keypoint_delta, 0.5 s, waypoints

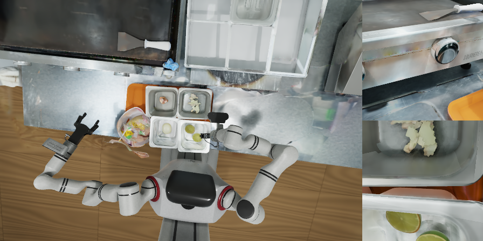R 64 1075 -291, -27 93 -26, 96 27 -6, 5. L -496 956 -183, 40 58 71, 87 0 -49, 63. Camera 1169, -6 98 -19, 100 6 0

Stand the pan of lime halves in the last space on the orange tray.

R497515505504501500494499500 L500500500
